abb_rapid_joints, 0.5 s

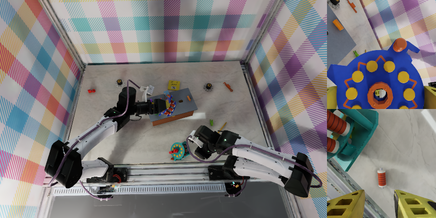R joints 55 51 32 -55 0 4, 101 -165 70, 17 23 -96, 77 -63 -1, 31. L joints -32 72 47 4 42 -47, 259 13 244, 23 -93 -28, -39 -35 85, 83. Camera -162 21 959, 49 -1 -87, -2 -100 -1
T_ROB_R: MoveAbsJ [55.3,50.9,32.1,-54.5,0.4,4.4], vmax, fine, tool0;
T_ROB_R: g_MoveTo 30.6;
T_ROB_L: MoveAbsJ [-31.7,72.4,47.1,3.8,42.3,-46.7], vmax, fine, tool0;
T_ROB_L: g_MoveTo 83.2;

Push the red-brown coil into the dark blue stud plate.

T_ROB_R: MoveAbsJ [55.8,49.7,28.3,-50.5,1.6,5.2], vmax, fine, tool0;
T_ROB_R: g_MoveTo 30.2;
T_ROB_L: g_MoveTo 42.1;
